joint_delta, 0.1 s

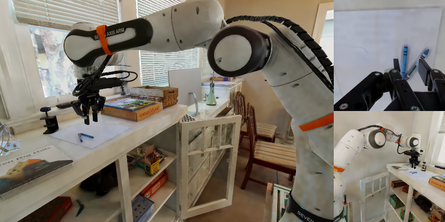R joints 22 35 -11 -64 6 106 6, 732 201 79, 11 3 -99, -11 99 2, 34. Camera 125 526 294, 56 -78 -29, -82 -57 -2

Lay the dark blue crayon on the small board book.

R495526504551489478520501
